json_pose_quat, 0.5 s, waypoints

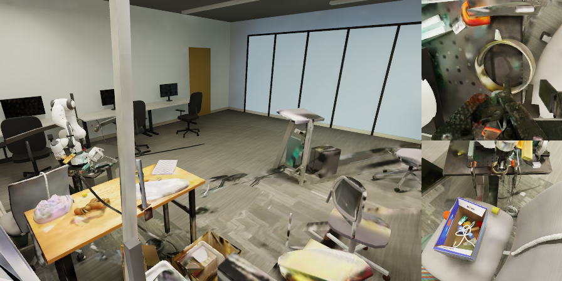R 221 50 -67, -27 -8 -96, 96 -4 -27, 39. Camera 2013 1873 1003, -93 -17 -34, -18 98 0
{"arm": {"position": [0.221, 0.050, -0.067], "rotation": [0.066, -0.711, -0.689, 0.126], "gripper": 0.039}}

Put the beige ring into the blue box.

{"arm": {"position": [0.234, 0.056, -0.069], "rotation": [0.062, -0.717, -0.684, 0.121], "gripper": 0.040}}
